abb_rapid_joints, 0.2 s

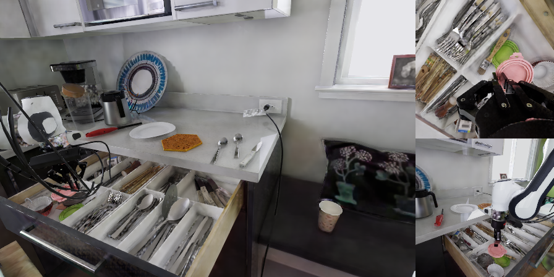R joints 14 0 21 -153 -10 155 -12, 348 240 -68, 6 -4 -100, -82 56 -7, 16. Camera 99 -603 399, 72 57 -39, 60 -80 -6
MoveAbsJ [14.4,-0.2,20.7,-153.4,-9.6,155.5,-12.4], vmax, fine, tool0;
g_MoveTo 15.7;

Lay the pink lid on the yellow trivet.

MoveAbsJ [14.0,-0.8,21.1,-153.6,-9.3,155.2,-12.8], vmax, fine, tool0;
g_MoveTo 0.0;
